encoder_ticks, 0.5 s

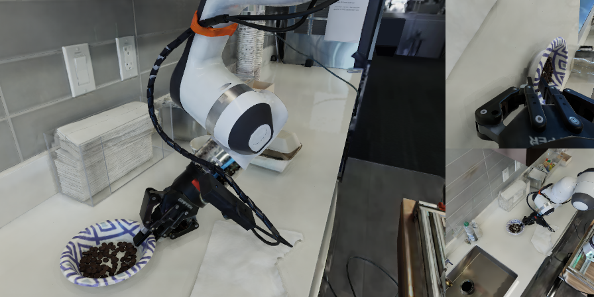R joints 32 31 -26 -134 119 131 -61, 542 149 28, 45 61 -66, 39 53 75, 18. Camera 237 459 435, 39 -80 -46, -89 -45 2
2414,2395,1756,528,3403,3543,1349,18

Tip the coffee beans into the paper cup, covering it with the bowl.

2415,2395,1753,527,3402,3541,1348,18
